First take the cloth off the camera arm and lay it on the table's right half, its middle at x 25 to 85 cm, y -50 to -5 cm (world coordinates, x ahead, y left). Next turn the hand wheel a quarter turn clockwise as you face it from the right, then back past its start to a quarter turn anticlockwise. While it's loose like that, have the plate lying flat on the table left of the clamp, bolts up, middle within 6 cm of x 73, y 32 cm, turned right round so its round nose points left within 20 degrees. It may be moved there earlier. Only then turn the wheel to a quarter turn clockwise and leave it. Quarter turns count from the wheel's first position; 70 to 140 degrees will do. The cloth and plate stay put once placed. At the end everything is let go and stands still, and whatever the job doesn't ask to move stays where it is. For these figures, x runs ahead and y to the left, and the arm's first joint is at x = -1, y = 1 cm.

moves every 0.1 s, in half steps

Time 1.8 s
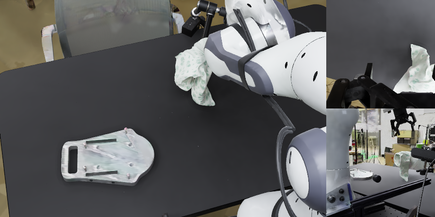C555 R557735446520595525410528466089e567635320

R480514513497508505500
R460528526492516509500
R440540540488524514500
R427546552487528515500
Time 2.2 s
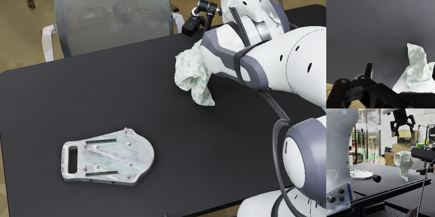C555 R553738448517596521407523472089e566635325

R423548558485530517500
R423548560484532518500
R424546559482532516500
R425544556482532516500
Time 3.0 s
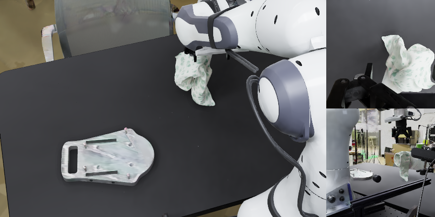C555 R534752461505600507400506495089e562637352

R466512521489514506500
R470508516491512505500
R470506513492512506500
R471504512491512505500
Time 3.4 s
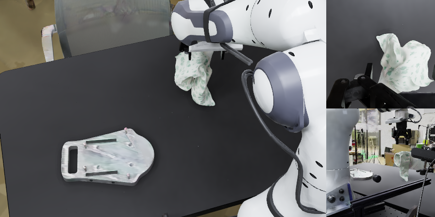C555 R531754464503600504400503499089e561639357

R474504513491512505500
R476504511491510505500
R476504511491510505500
R477504510492510503500
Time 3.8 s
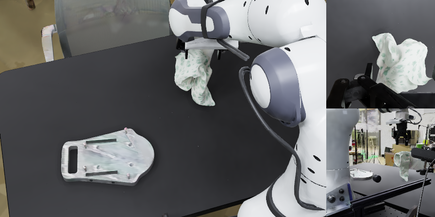C555 R529756465501600503400501503089e560640360

R481500508494508502500
R484498502494506502500
R487496500494504502500
R489494499494504502500
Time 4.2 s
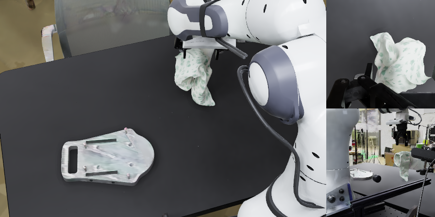C555 R528757466501600502400501504089e560641361

R492494499496504501500
R492494499496504501500
R492494499
R494496499
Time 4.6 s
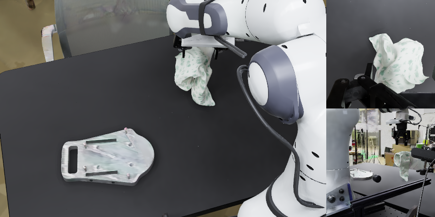C555 R527756466500600500400500505089e560641362

hold
hold
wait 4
R498524501
R495550504
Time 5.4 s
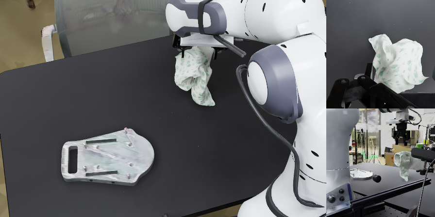C555 R526757466500600499400500506089e559641363

R492574506
R490588510
R493590511
R498588507
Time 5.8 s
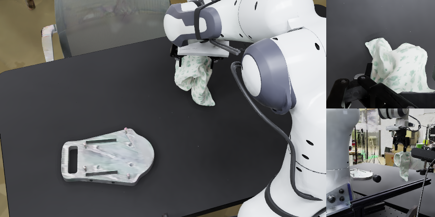C555 R525768466499600497400500507089e558644369

R502570506
R504554505506498498500
R507530505506498498500
R507514505508498497500
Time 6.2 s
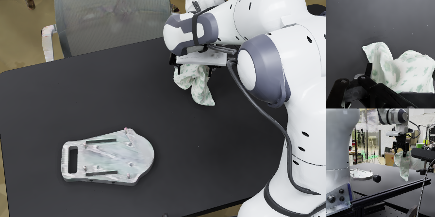C555 R524776466499600496400499507089e557647373

R507504505508498497460
R507502505508498497460
R507500505508498497460
R507500505508498497460
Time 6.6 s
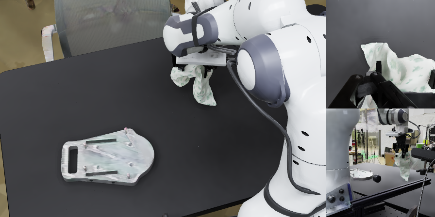C555 R525776467500600497400500507059e557647373

R507502502506498498460
R503502500504498499460
R493504501504498502460
R484506502504498502466
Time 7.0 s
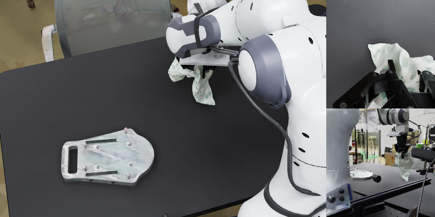C555 R527776466502600498400502507030e558647372

R483506501502498503470
R483506501502498503470
R483504501502498503470
R483504501
R483504501
R483504501
R483504501
R480492480
R475480458
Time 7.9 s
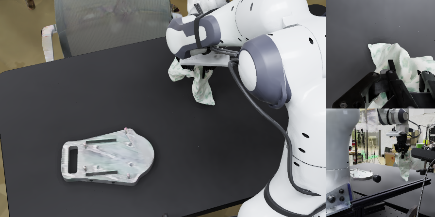C555 R527776466501600499400502506030e558646372

R478464439
R481448421
R493436409498500501472
R505428405497500502473
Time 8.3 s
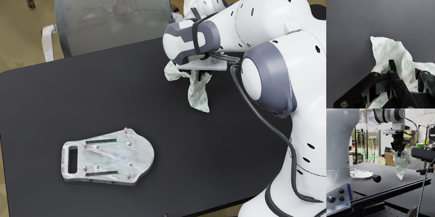C555 R524771460501600501400501505027e558643365

R518422410497502502473
R528422412
R525442432
R519462450
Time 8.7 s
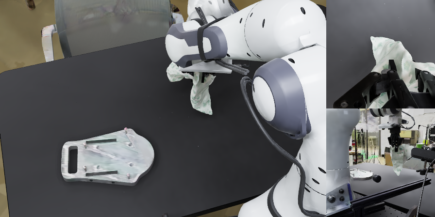C555 R526762452500600503400500507027e560638353

R513480465493498501490
R509490473493498501490
R508494478493498501490
R506492485
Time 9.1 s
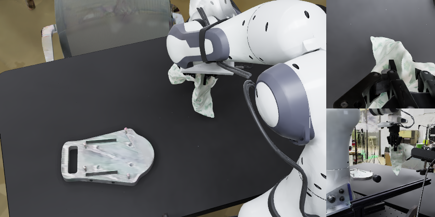C555 R526761449501600501400500507027e561637351

R505492491
R503492495
R503496498
hold
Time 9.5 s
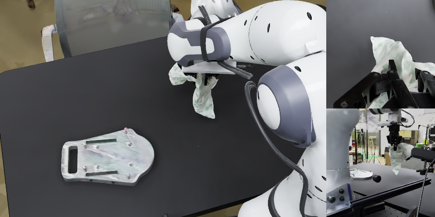C555 R527760448500600500400500506027e561637349

hold
hold
R528506496500484500490
R554512491500470500490
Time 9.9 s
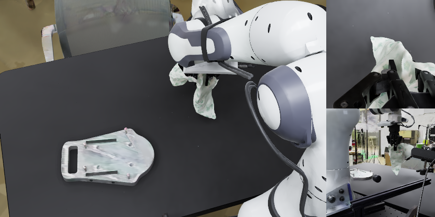C555 R528761447500600499400500502027e561637349

R579516487500458500490
R592518484501454502490
R592518484504450502490
R590518485506450501490
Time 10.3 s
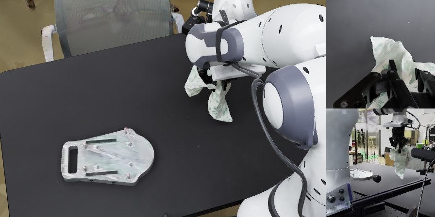C555 R542763444501600497403500478027e563636347

R587518488507448502490
R587518488507448502490
R588518489507448502490
R588520489507448502490
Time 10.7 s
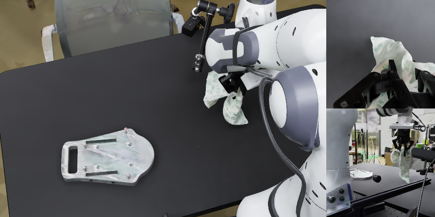C555 R556766441500600497412499453027e566636345

R587524491507450499490
R585528492507450499490
R585534495507450499490
R586538496507450499490
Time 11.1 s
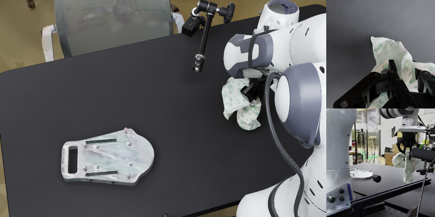C555 R568770438499600497427497432027e568635344

R586544499506450498490
R585552502506450498490
R582562504506452498490
R582568507505454496490
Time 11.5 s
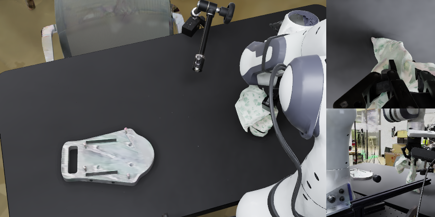C555 R580776435498600498446497416027e570636347

R579572507505456496490
R573570509505460496490
R557556511505470496490
R545550516505478496490
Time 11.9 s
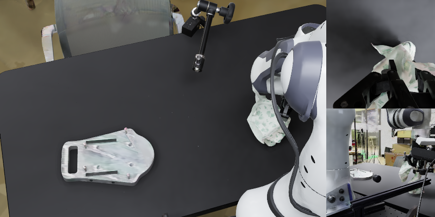C555 R590785434499600498462498407027e572638354

R538544519506484498490
R532542521506488498490
R529534521506492498490
R526532523503496498490
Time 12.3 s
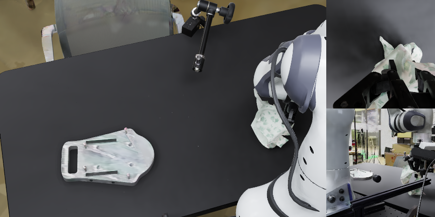C555 R593790433499600498468498405027e573639358

R523528523
R523526526
R521528527505500496490
R521528527505500496490
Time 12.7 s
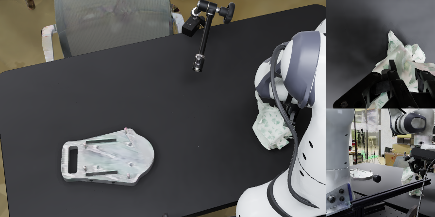C555 R594792433499600498468498405027e574640361

R523528526505500496490
R520526525
R516524523
R512522521
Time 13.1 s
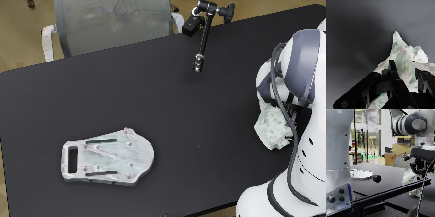C555 R596793434499600499468498405027e574641362

R509520518
R508518519
R506516518
R504508515
